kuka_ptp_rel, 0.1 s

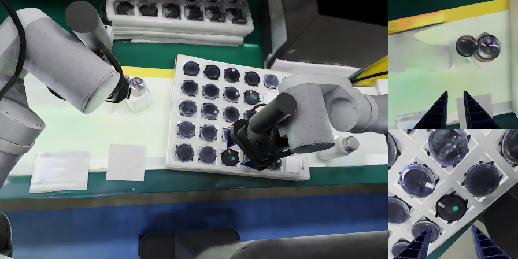R joints -68 -35 67 -115 -67 91 54, 246 -29 105, 0 0 -100, -79 -62 0, 52. L joints -23 61 -6 -121 60 95 61, 376 295 177, 33 -7 -94, -17 -99 2, 22. Camera 128 217 739, 28 -20 -94, -5 -98 19

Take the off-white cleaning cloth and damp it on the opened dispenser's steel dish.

L: PTP_REL {A1 1.01, A2 0.74, A3 0.06, A4 -1.97, A5 0.78, A6 0.80, A7 -2.15}
